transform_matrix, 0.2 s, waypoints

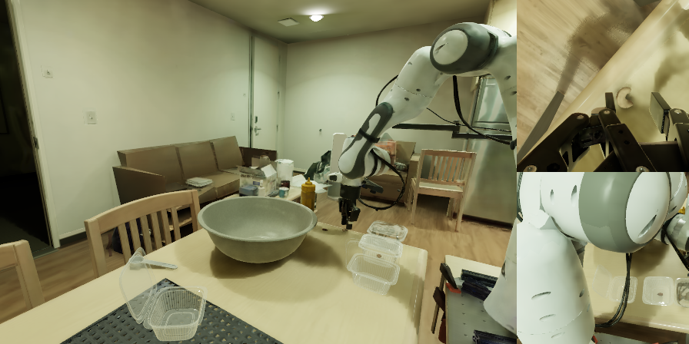R 464 -250 31, 0 -1 -100, -64 77 0, 39. Camera 229 747 463, 54 -81 -23, -83 -56 2
matrix: -0.767 -0.642 0.000 0.464 -0.642 0.767 -0.006 -0.250 0.004 -0.005 -1.000 0.031; gripper: 0.039

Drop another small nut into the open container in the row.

matrix: -0.763 -0.646 0.001 0.468 -0.646 0.763 -0.005 -0.252 0.002 -0.005 -1.000 0.019
